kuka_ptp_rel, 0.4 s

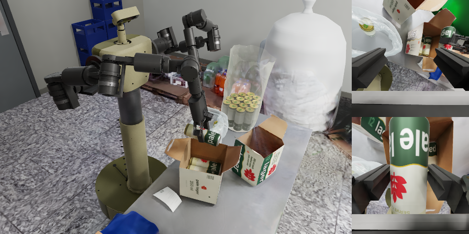R joints 14 95 146 31 -53 73 21, 566 -123 312, 18 12 -98, 16 -98 -9, 56. L joints -23 87 -18 -81 93 -91 69, 432 67 407, 43 -28 -86, 40 -79 46, 75. Camera 935 -886 982, -46 68 -56, 83 56 0

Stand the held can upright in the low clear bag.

R: PTP_REL {A1 -3.43, A2 1.90, A3 2.60, A4 -9.37, A5 5.21, A6 6.37, A7 4.69}
R: GRIP(41.3)
L: PTP_REL {A1 -0.09, A2 -0.01, A3 -0.11, A4 -0.66, A5 0.27, A6 0.05, A7 -1.06}
L: GRIP(77.2)
